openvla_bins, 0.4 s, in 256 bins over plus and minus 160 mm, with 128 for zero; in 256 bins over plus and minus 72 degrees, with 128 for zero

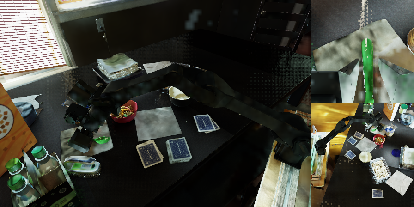R -261 115 646, -60 58 55, 9 -63 77, 29. Camera 503, -6 -79 -61

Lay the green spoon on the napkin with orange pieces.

138 111 114 128 130 127 86
